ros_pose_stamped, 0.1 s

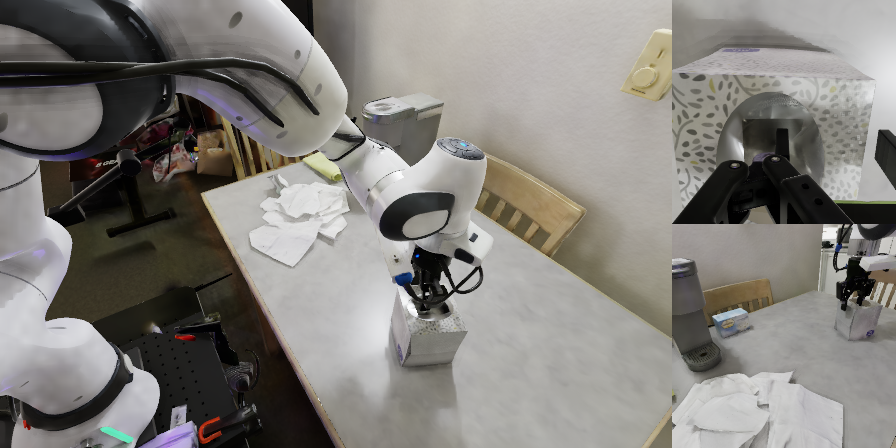R 589 -152 120, 1 0 -100, 44 90 0, 60. Camera 217 -400 686, 41 62 -67, 84 -54 0
pose: {position: {x: 0.5890, y: -0.1521, z: 0.1200}, orientation: {x: 0.227, y: 0.974, z: -0.002, w: 0.003}}
gripper: {position: 0.0604}

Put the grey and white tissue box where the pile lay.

pose: {position: {x: 0.5883, y: -0.1516, z: 0.1732}, orientation: {x: 0.227, y: 0.974, z: -0.001, w: 0.000}}
gripper: {position: 0.0602}
